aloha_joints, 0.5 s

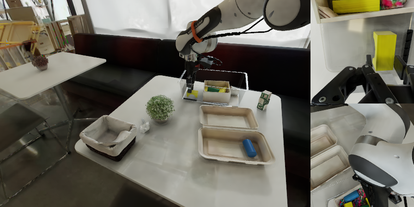R joints -17 55 -9 -73 15 123 -49, 675 -276 40, -3 10 -99, -29 95 10, 41. Camera 270 464 523, 56 -61 -56, -77 -64 -8
[-0.294, 0.957, -0.165, -1.273, 0.256, 2.152, -0.856, 0.46]

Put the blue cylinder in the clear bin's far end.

[-0.262, 0.659, -0.209, -1.425, 0.227, 2.015, -0.759, 0.64]
